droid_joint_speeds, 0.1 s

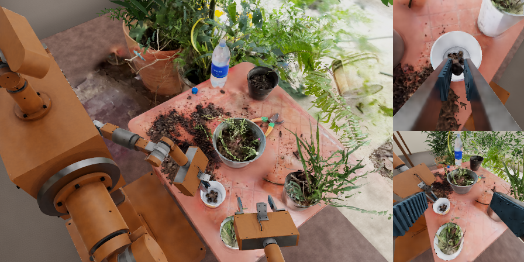R joints 104 -73 -55 -104 73 110 -60, 386 -343 296, 44 75 -50, 86 -50 0, 88. L joints -91 -115 156 -84 13 78 -10, 337 -159 102, 27 -42 -87, -82 -57 2, 16. Camera 67 -482 1189, 30 43 -85, 82 -57 0

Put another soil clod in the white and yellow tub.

[0.00, 0.00, 0.00, 0.00, 0.00, 0.00, 0.00, 0.00, 0.01, 0.02, 0.01, 0.01, 0.00, 0.01, 0.00, 0.90]
